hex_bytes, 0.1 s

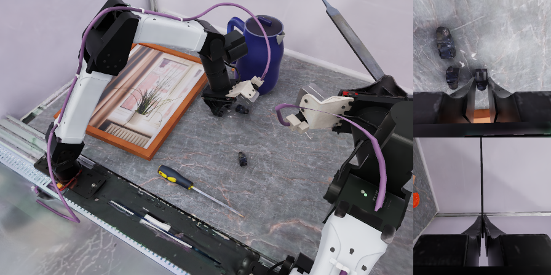R 295 359 402, 14 0 99, 2 -100 0, 4. L 36 695 655, 29 94 -18, -50 -1 -87, 19. Camera 716, 0 78 62, 100 0 0

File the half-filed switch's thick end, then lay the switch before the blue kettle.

800800800800800800FFF8008008008008008007C0
